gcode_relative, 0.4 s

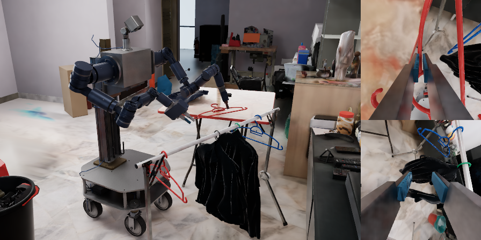R 487 89 377, 62 44 -65, 77 -19 61, 35. L 580 472 379, 23 27 -94, 53 -84 -11, 7. Base. Head 17 54. Camera 1378 -1583 1073, -47 81 -34, 87 50 0

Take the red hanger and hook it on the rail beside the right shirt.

T1 G91 G1 X0.0 Y0.0 Z0.0 A0.0 B0.0 C0.0 S33.6
T2 G91 G1 X7.8 Y-100.7 Z0.4 A4.4 B-2.1 C14.9 S0.0
